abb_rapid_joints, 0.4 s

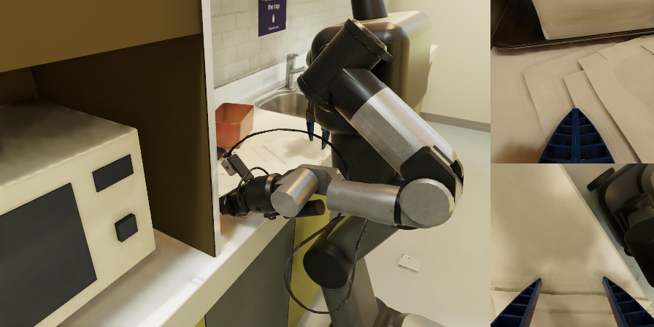R joints -32 -77 45 -146 -64 86 108, 197 -232 20, -1 -2 -100, -82 57 0, 71. L joints 49 17 -5 -138 -160 -21 -80, 272 254 10, 87 -8 -49, -9 -100 -1, 0. Camera -229 878 554, 48 -74 -47, -84 -55 0
T_ROB_R: MoveAbsJ [-32.3,-76.6,44.9,-145.7,-64.0,86.3,108.0], vmax, fine, tool0;
T_ROB_R: g_MoveTo 70.8;
T_ROB_L: MoveAbsJ [49.4,17.4,-5.3,-138.2,-160.4,-20.7,-80.4], vmax, fine, tool0;
T_ROB_L: g_MoveTo 0.0;

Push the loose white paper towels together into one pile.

T_ROB_R: MoveAbsJ [-32.1,-76.5,45.4,-145.2,-63.2,86.1,107.8], vmax, fine, tool0;
T_ROB_R: g_MoveTo 69.8;
T_ROB_L: MoveAbsJ [49.4,17.7,-5.9,-138.0,-160.5,-20.4,-80.1], vmax, fine, tool0;
